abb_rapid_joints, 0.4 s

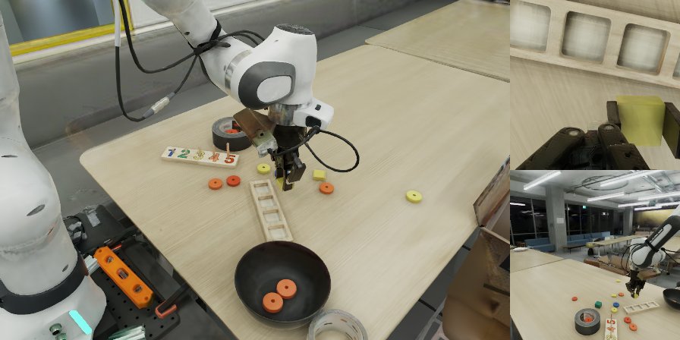R joints 1 7 -10 -136 1 144 9, 494 -84 73, -2 0 -100, 34 94 -1, 31. Camera 3 -516 602, 54 58 -61, 74 -68 0
MoveAbsJ [0.5,6.8,-10.1,-136.4,1.3,143.6,9.3], vmax, fine, tool0;
g_MoveTo 31.3;

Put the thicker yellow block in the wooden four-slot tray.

MoveAbsJ [-1.3,3.5,-12.3,-148.1,1.6,152.9,15.0], vmax, fine, tool0;
g_MoveTo 0.4;
